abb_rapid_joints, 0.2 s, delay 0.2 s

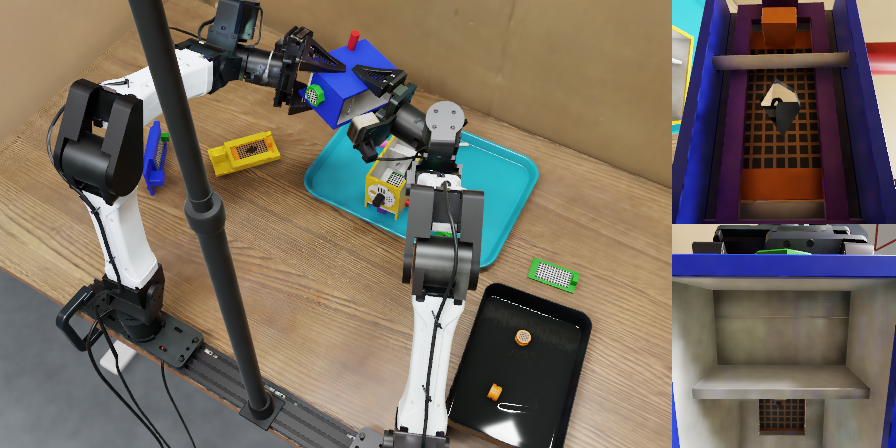R joints 24 129 84 62 -58 -64, 450 107 278, 11 98 17, 16 -18 97, 70. L joints 5 97 75 -13 65 -61, 432 136 286, 41 -88 -24, 16 -19 97, 70. Camera -259 -285 1067, 48 29 -83, 51 -86 -1
T_ROB_R: MoveAbsJ [23.7,128.8,83.6,62.2,-58.2,-64.5], vmax, fine, tool0;
T_ROB_R: g_MoveTo 70.3;
T_ROB_L: MoveAbsJ [5.5,97.5,74.5,-13.4,65.4,-60.6], vmax, fine, tool0;
T_ROB_L: g_MoveTo 70.4;

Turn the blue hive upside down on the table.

T_ROB_R: MoveAbsJ [23.6,128.8,83.7,62.3,-58.3,-64.4], vmax, fine, tool0;
T_ROB_R: g_MoveTo 89.6;
T_ROB_L: MoveAbsJ [5.5,97.6,74.3,-13.3,65.5,-61.1], vmax, fine, tool0;
T_ROB_L: g_MoveTo 29.6;
